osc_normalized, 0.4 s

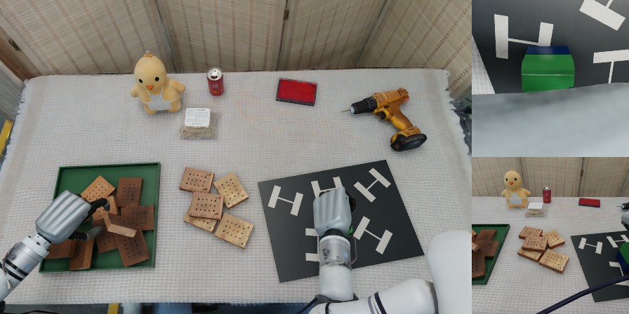R 377 -262 120, 2 -20 -98, 100 5 1, 93, tips -23 72 143, -26 153 149, -37 81 95, -41 87 70, -53 92 57. L 396 315 117, 7 -51 -86, 83 -44 34, 41, tips -2 91 126, 15 127 147, 23 82 97, 37 84 82, 59 86 88. Camera 197 -27 902, 41 1 -91, -3 -100 -2

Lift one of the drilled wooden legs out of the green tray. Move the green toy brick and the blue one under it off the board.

[0.001, 0.003, -0.121, 0.000, 0.000, 0.000, -0.77, 0.000, 0.000, 0.000, 0.000, 0.000, 0.000, 0.000, 0.000, 0.000, 0.000, 0.000, 0.000, 0.000, 0.000, 0.000, -0.010, -0.052, -0.070, 0.001, -0.001, 0.000, 0.22, 0.000, 0.000, 0.000, 0.000, 0.000, 0.000, 0.000, 0.000, 0.000, 0.000, 0.000, 0.000, 0.000, 0.000, 0.000]
